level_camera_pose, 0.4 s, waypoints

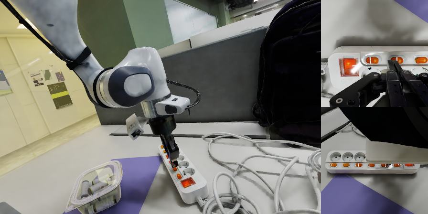R -30 295 452, 2 100 1, -23 0 97, 0. Camera 361, -6 24 97, 97 24 0
R492574363502600501477500597000

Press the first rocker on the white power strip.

R492576358500600500477500597000
